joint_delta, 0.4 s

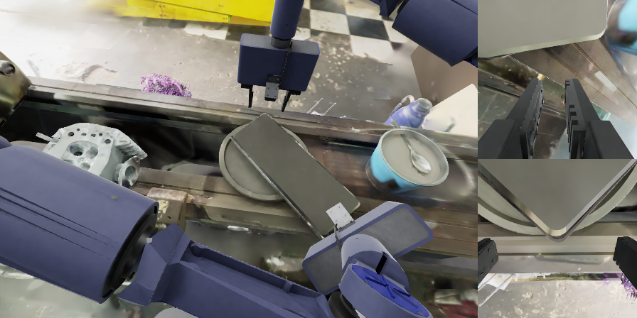R joints 40 92 7 -36 88 98 -130, 714 -138 89, -8 1 -100, 20 98 -1, 73. L joints -47 120 8 -86 -65 63 -151, 403 -252 85, 30 -48 -82, 33 -76 56, 13. Base. Head -6 60. Camera 330 -9 491, 50 -10 -86, -9 -99 7

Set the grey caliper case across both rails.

R459507496536493474478499 L551496511519511499532499 B500500500 E500500
